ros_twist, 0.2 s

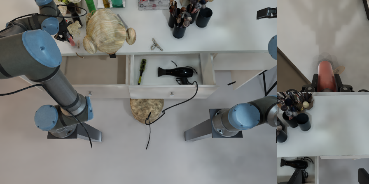R 377 -513 419, 45 -2 -89, -2 -100 2, 88. L 505 444 74, -4 -5 -100, 79 -62 0, 29. Camera -160 16 1117, 30 1 -95, 0 -100 -1

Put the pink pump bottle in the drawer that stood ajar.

right_twist: {linear: {x: 0.000, y: 0.000, z: 0.000}, angular: {x: 0.00, y: 0.00, z: 0.00}}
right_gripper: {position: 0.088}
left_twist: {linear: {x: -0.001, y: -0.002, z: 0.148}, angular: {x: 0.00, y: 0.00, z: 0.00}}
left_gripper: {position: 0.000}
